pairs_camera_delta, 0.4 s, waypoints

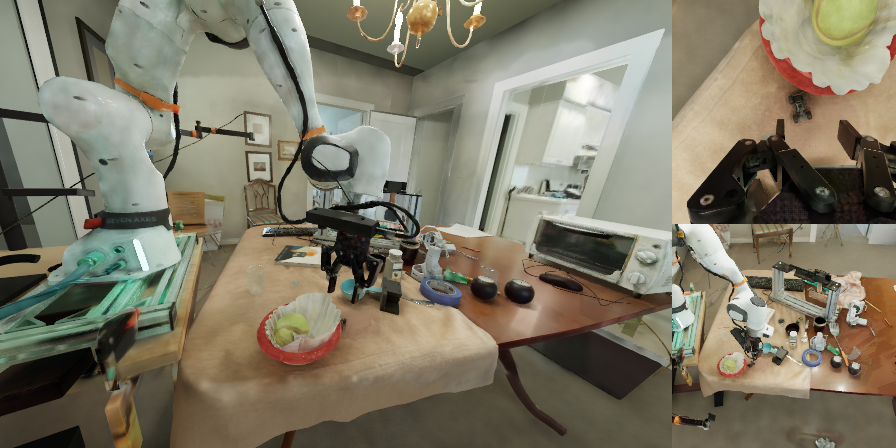R 15 152 459, -18 98 8, -83 -19 52, 58. Camera 323, 6 -97 -24

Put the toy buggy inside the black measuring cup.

position x=-7 y=+58 z=+2 rotation rx=-2.5 ry=-5.2 rz=+0.0 grip=-4
